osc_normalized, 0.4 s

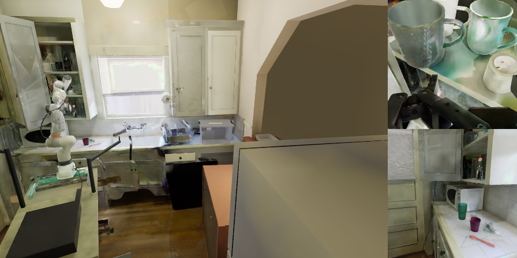R 754 -8 731, 85 24 -47, 28 -96 0, 90. Camera -2258 -447 1061, 88 -37 -31, -39 -92 0

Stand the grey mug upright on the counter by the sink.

[0.043, 0.279, -0.008, 0.021, -0.067, 0.049, -1.00]
